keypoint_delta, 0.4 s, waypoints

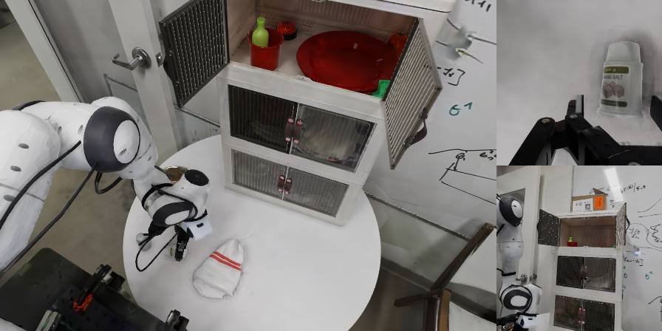R -223 1067 447, -25 94 -24, 9 27 96, 66. Camera 1100, 0 80 60, 100 0 0

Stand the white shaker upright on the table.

R423504513617492481625496488
